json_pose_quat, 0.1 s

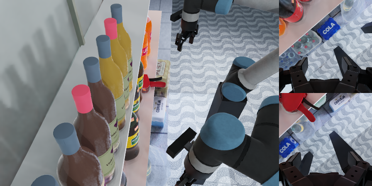R 322 -348 308, -1 -1 -100, -64 -77 2, 85. L 336 346 318, 10 -3 -99, -63 -77 -4, 62. Camera 447 626 982, 8 -68 -73, -99 -11 0
{"right": {"position": [0.322, -0.348, 0.308], "rotation": [0.009, 0.940, -0.341, -0.004], "gripper": 0.085}, "left": {"position": [0.336, 0.346, 0.318], "rotation": [0.001, -0.941, 0.336, -0.051], "gripper": 0.062}}

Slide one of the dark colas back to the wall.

{"left": {"position": [0.348, 0.336, 0.315], "rotation": [-0.006, -0.941, 0.310, -0.137]}}
